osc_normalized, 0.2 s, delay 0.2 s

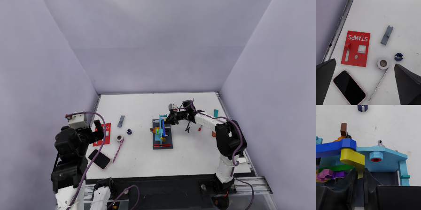R 381 -28 129, -1 96 -29, 100 0 -3, 10. L 239 359 323, 91 20 -37, 21 -98 -1, 94. Camera -55 41 878, 62 -2 -79, -4 -100 0

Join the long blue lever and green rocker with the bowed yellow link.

[0.000, 0.000, 0.000, 0.000, 0.000, 0.000, 0.31, 0.000, 0.000, 0.000, 0.000, 0.000, 0.000, -0.98]
